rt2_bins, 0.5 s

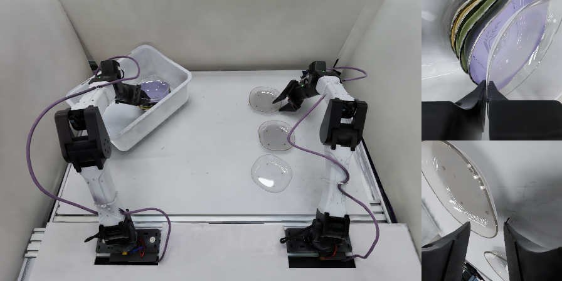R 543 -254 29, 34 53 -78, -42 -65 -63, 38. L 524 298 102, 54 -17 -83, 80 -22 56, 3. Camera -124 22 856, 51 2 -86, 0 -100 -2

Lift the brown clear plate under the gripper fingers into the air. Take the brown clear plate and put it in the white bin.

0 128 128 128 128 128 128 138 128 128 128 128 128 128 255
